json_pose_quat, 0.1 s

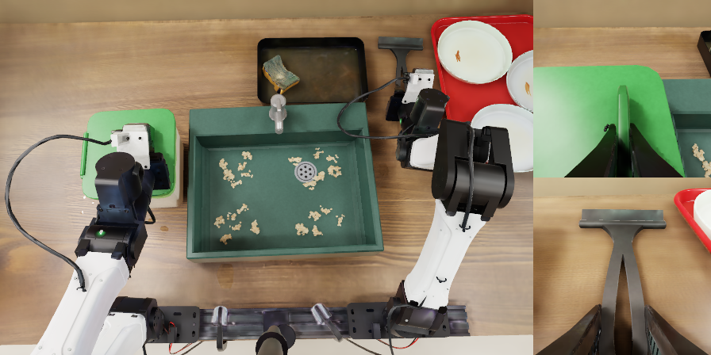R 539 -334 13, 89 -9 -44, -9 -100 2, 32. L 331 238 173, 86 3 -51, 4 -100 0, 9. Camera 30 4 900, 31 1 -95, -2 -100 -1
{"right": {"position": [0.539, -0.334, 0.013], "rotation": [0.031, 0.849, -0.031, 0.526], "gripper": 0.032}, "left": {"position": [0.331, 0.238, 0.173], "rotation": [0.010, -0.868, -0.015, -0.497], "gripper": 0.009}}

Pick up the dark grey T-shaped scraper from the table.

{"right": {"position": [0.542, -0.335, 0.034], "rotation": [0.034, 0.839, -0.030, 0.543], "gripper": 0.000}, "left": {"position": [0.331, 0.239, 0.178], "rotation": [-0.010, -0.868, -0.028, -0.496], "gripper": 0.000}}
